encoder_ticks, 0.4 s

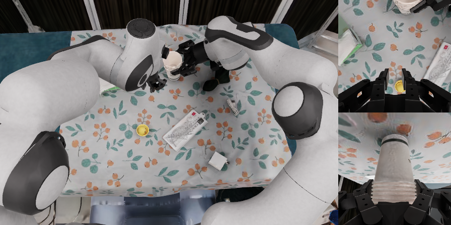R joints -38 55 45 -99 26 132 19, 648 -86 88, -3 82 -57, -100 -3 1, 69. L joints -12 12 -15 -125 5 138 -52, 506 6 167, 3 0 -100, -39 -92 -1, 24. Camera 30 -48 1080, 38 -2 -92, -1 -100 2
1617,2676,2556,926,2347,3553,2261,69,1914,2184,1882,622,2110,3623,1456,24

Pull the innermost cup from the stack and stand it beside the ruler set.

1600,2708,2581,941,2365,3540,2221,69,1909,2270,1891,798,2089,3521,1374,24
